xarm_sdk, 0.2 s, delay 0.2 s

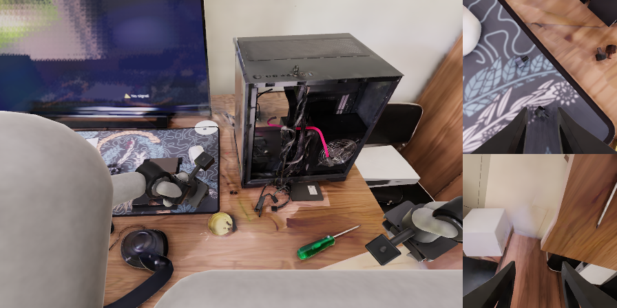R 279 -319 115, 8 -20 -98, 91 41 -1, 42. L 480 149 27, 45 -34 -83, -61 -79 -1, 27. Base. Camera 64 60 616, 70 0 -71, 0 -100 0
right.set_servo_cartesian([279.0, -319.0, 114.8, -179.5, 12.3, 114.1])
right.set_gripper_position(393)
left.set_servo_cartesian([479.6, 148.6, 27.1, -179.3, -34.3, -38.1])
left.set_gripper_position(258)
base.move(0.0, 0.0, 0.0)

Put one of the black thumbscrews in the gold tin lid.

right.set_servo_cartesian([279.0, -319.1, 114.8, -179.5, 12.3, 114.2])
right.set_gripper_position(394)
left.set_servo_cartesian([480.3, 147.4, 17.3, -179.4, -34.3, -38.3])
left.set_gripper_position(260)
